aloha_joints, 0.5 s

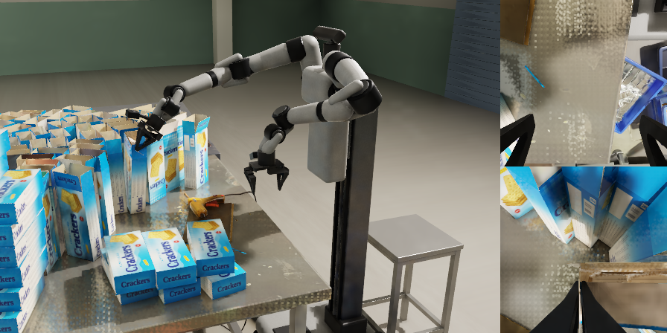R joints -70 14 -59 -43 86 38 14, 670 -142 281, 63 7 -77, 11 -99 0, 2. L joints -54 72 -75 -141 -7 57 -58, 303 181 194, -1 0 -100, -100 1 1, 89. Camera 919 1697 871, -32 -88 -34, -94 35 0
[-0.940, 1.265, -1.308, -2.455, -0.123, 1.003, -1.009, 0.99, -1.228, 0.240, -1.035, -0.747, 1.494, 0.660, 0.246, 0.02]

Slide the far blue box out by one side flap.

[-0.940, 1.265, -1.308, -2.455, -0.123, 1.003, -1.009, 0.99, -1.288, 0.298, -1.179, -0.946, 1.542, 0.628, 0.167, 0.01]
